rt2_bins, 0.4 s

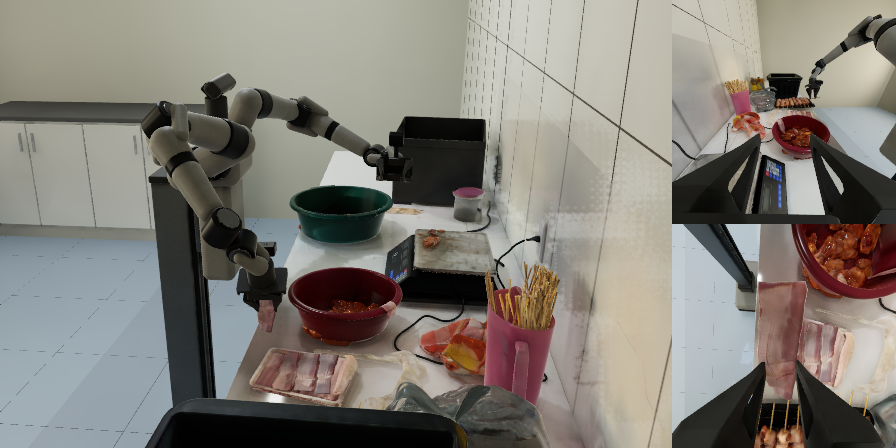R 207 -463 177, 0 40 -92, 100 7 3, 34. L 457 115 315, -8 -100 0, -100 8 1, 59. Camera 497 -1749 847, -10 93 -34, 99 11 0

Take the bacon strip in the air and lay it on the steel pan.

0 145 157 145 153 128 125 162 128 128 128 128 128 128 86
